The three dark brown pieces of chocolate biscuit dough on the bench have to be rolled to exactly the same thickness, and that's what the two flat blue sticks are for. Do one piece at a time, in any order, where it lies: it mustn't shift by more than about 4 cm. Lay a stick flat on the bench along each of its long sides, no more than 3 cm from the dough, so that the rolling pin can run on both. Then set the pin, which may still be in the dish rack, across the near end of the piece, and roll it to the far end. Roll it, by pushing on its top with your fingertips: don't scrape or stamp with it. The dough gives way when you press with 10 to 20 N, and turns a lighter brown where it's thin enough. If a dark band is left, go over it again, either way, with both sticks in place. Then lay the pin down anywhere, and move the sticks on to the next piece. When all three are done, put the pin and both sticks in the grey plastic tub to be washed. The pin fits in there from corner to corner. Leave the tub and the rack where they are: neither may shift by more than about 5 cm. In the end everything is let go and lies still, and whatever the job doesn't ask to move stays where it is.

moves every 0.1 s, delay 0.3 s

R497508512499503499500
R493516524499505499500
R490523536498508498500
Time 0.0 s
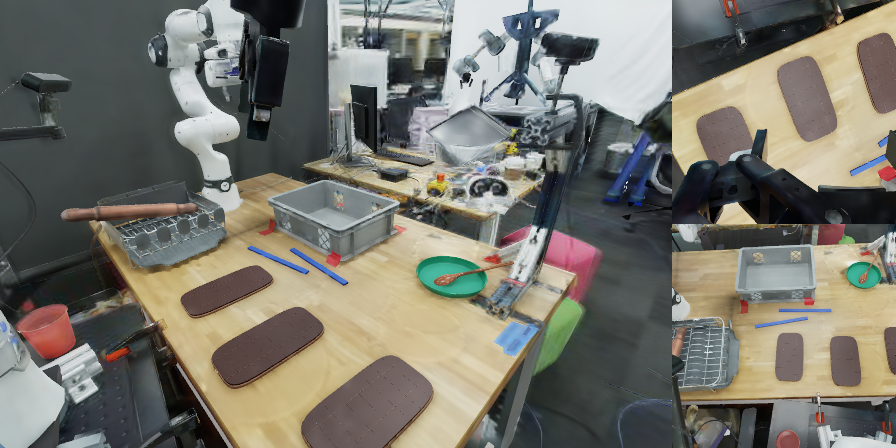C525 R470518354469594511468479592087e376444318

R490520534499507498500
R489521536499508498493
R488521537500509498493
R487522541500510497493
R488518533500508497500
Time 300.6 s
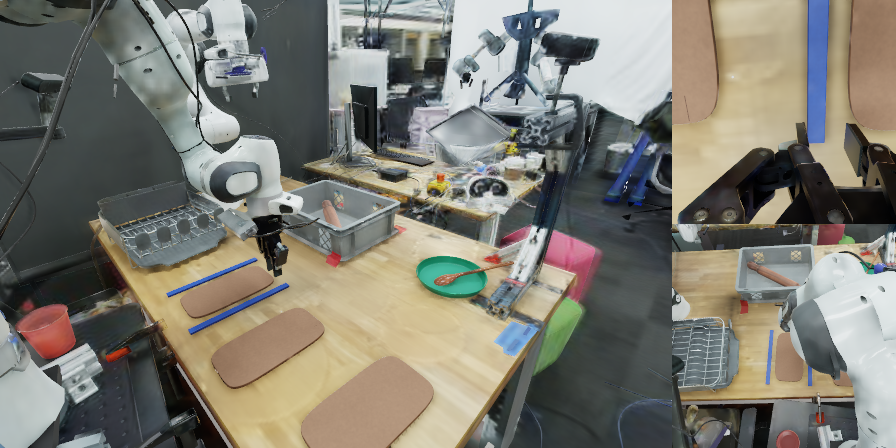C525 R452621434499600500437500578034e402468378

R495499498
R498497499
R500496500
R501496500
R501496500
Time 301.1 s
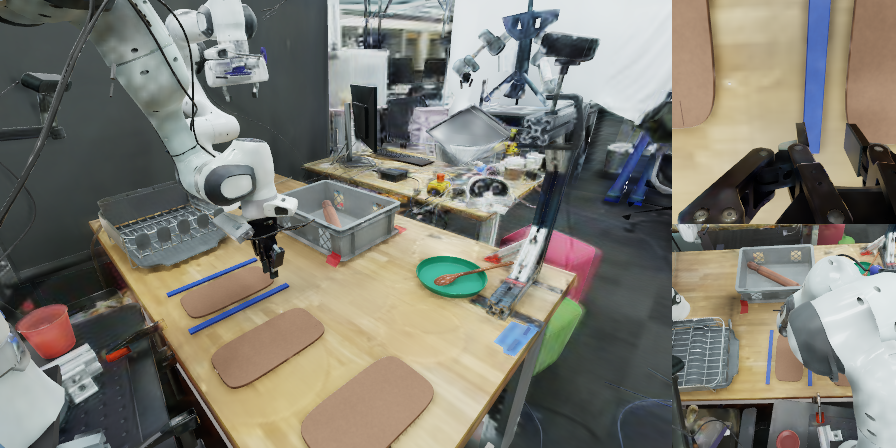C525 R449622433500600499434501575034e401468379

R500496499
R500497499
R500499498
R500500498
hold
hold
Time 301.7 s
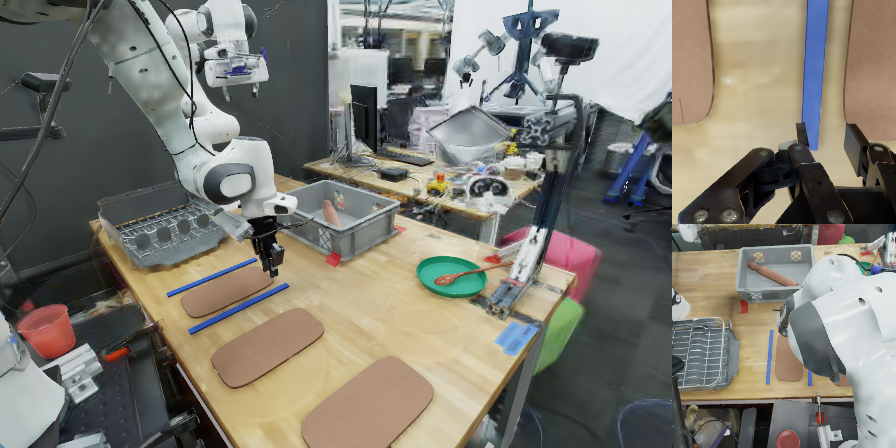C525 R449621433501600500434500575034e401468378

hold
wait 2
R498513498
R498526495500501500500
R499531495
R502535498
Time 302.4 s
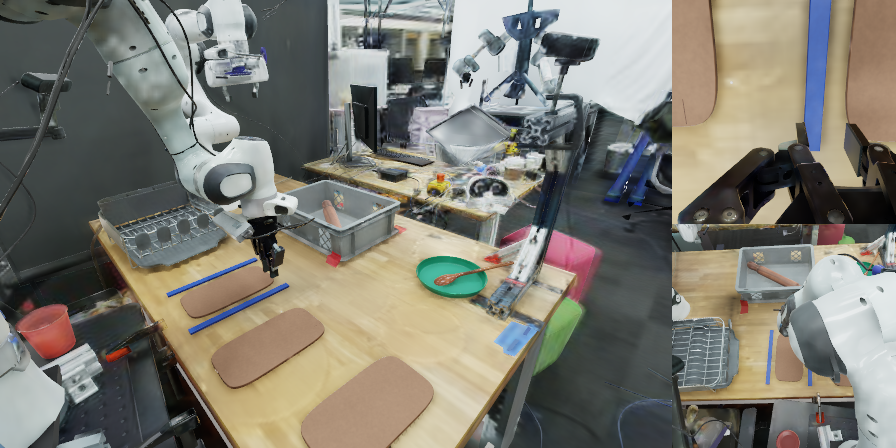C525 R449622433500600500434500575034e402468378

R504532501
R504528504
R505523507
R506521509
R506519510
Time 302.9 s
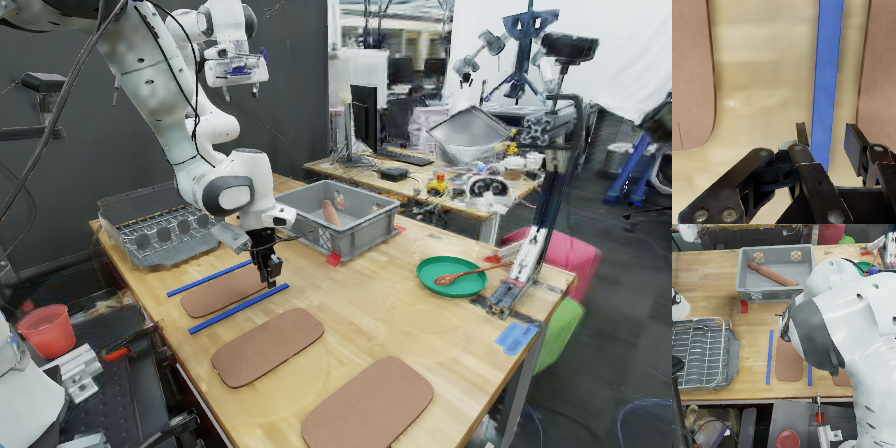C525 R447629429500600498434501575034e404471380

R507520510
R507518510
R507517509
R506515509
R506514509
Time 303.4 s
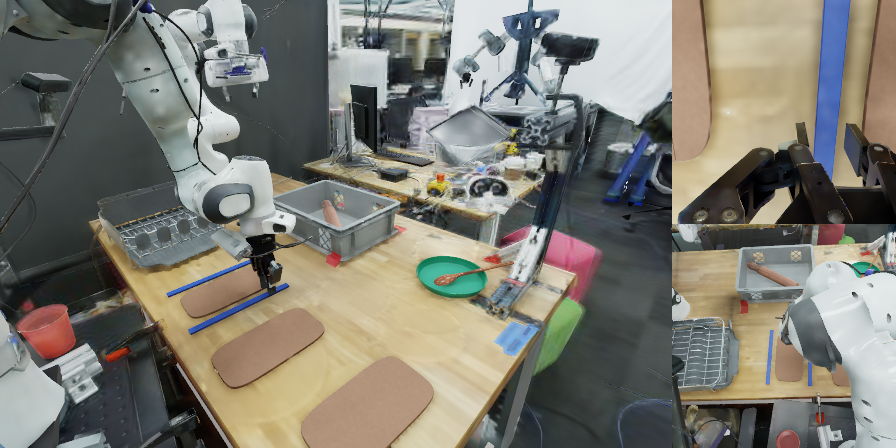C525 R447632429500600498434501575034e405473382

R506513509
R506512509
R506512509502502499500
R506512509
R505511508
R504509505
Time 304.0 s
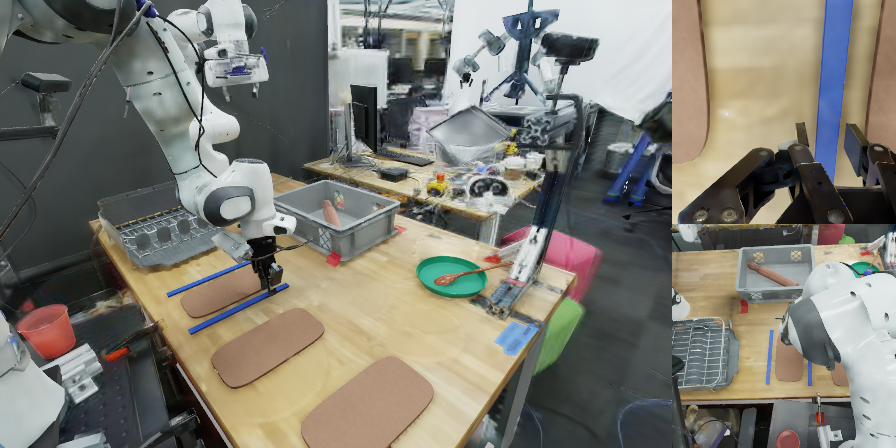C525 R447633429500600499434501575034e406475383

R502505503500501500466
R501501501500500500466
R500500500500500500468
R500500500500500500481
R500499500500500500482
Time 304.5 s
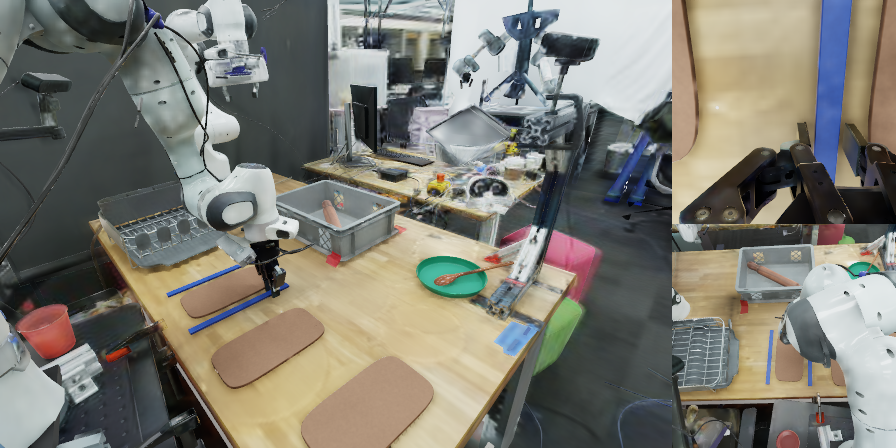C525 R449636432501600500435500576018e407477384

R500499500500500500482
R499486499
R499472499
R499451500
R499430500500502501490
R505421511502508500490
R509419521504513499490
R514427530506518498490
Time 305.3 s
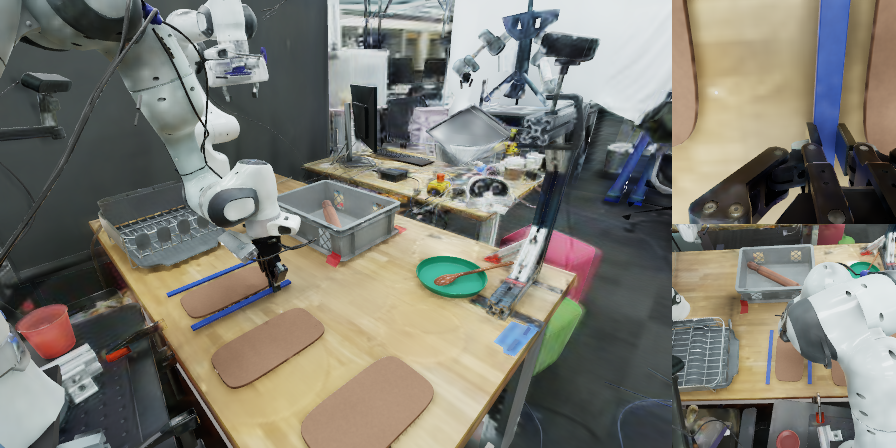C525 R451631434501600502435500576018e405474382

R518436536506521497490
R522445542507523497490
R526451546507524497490
R524459543506523497490
R523466539506521497490
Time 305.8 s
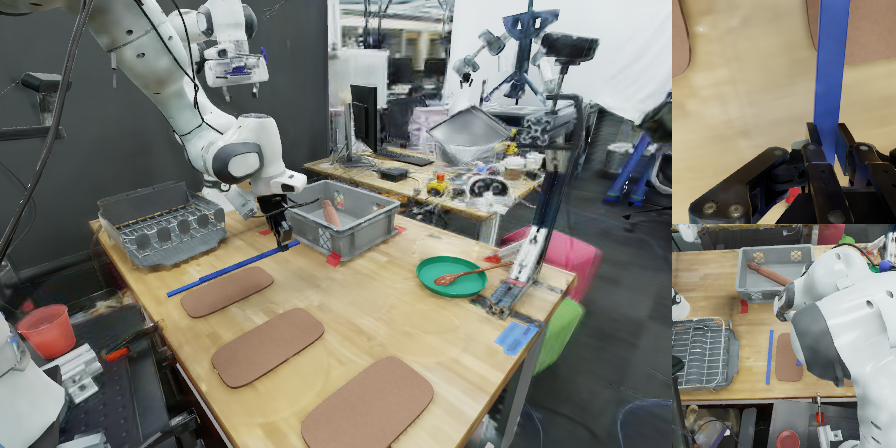C525 R458608447505599511449494586018e400465376

R522473536505520498490
R522479535505519498490
R523482537505519498490
R523484537505519498490
R524485538505519497490
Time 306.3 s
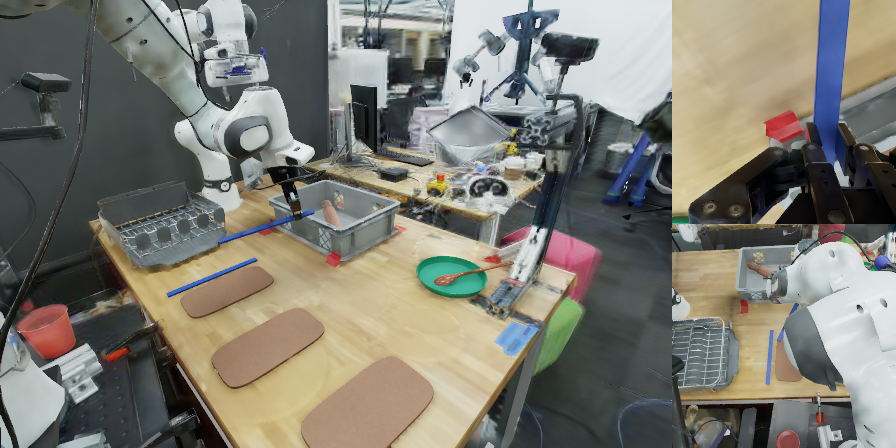C525 R468593465514597520473484595018e398467378

R524486540505519497490
R523487538505519497490
R524488539506519497490
R526489540506520497490
R525490538506519497490
